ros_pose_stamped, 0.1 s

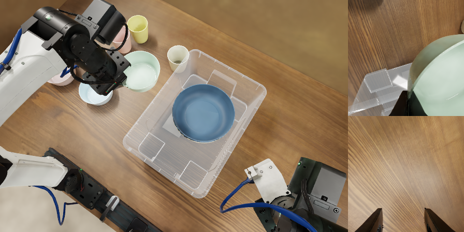R 256 -241 207, 23 -14 -96, 83 -48 27, 40. L 299 238 222, 19 -6 -98, 95 -23 20, 3. Camera 155 -39 755, 25 19 -95, 55 -83 -2
right_pose: {position: {x: 0.2557, y: -0.2407, z: 0.2072}, orientation: {x: 0.859, y: 0.494, z: 0.068, w: 0.119}}
right_gripper: {position: 0.0396}
left_pose: {position: {x: 0.2994, y: 0.2379, z: 0.2221}, orientation: {x: 0.782, y: 0.615, z: 0.056, w: 0.083}}
left_gripper: {position: 0.0029}

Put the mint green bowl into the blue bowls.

right_pose: {position: {x: 0.2570, y: -0.2406, z: 0.2029}, orientation: {x: 0.860, y: 0.495, z: 0.062, w: 0.113}}
right_gripper: {position: 0.0401}
left_pose: {position: {x: 0.3215, y: 0.1741, z: 0.2412}, orientation: {x: 0.764, y: 0.636, z: 0.068, w: 0.084}}
left_gripper: {position: 0.0000}
